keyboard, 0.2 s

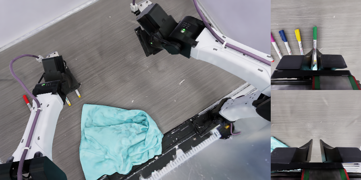R 52 600 281, -30 83 47, 85 0 53, 30. L -266 725 161, -22 89 39, 87 -1 50, 9. Camera 752, 0 98 19, 100 0 0

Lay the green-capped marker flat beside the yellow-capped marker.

L> x9
